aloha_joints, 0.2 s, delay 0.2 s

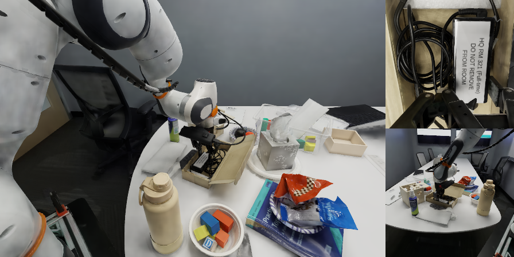R joints 9 34 0 -114 -2 149 -4, 595 99 34, 0 0 -100, -25 97 0, 46. Camera 113 -340 587, 58 62 -53, 72 -70 -3
[0.159, 0.594, 0.005, -1.996, -0.035, 2.608, -0.071, 0.52]

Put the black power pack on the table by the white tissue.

[0.157, 0.598, -0.001, -1.962, -0.015, 2.532, 0.006, 0.06]
